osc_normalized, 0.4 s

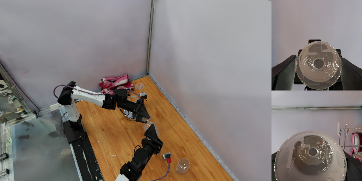R 368 -106 350, 88 47 0, -2 2 -100, 66. L 382 -34 352, 64 -77 -4, 0 -5 100, 56. Camera 88 -442 1174, 31 57 -76, 88 -47 0

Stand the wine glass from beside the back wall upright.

[0.000, 0.008, -0.004, 0.000, 0.000, 0.000, 0.45, 0.000, 0.000, 0.000, 0.000, 0.000, 0.000, 0.66]
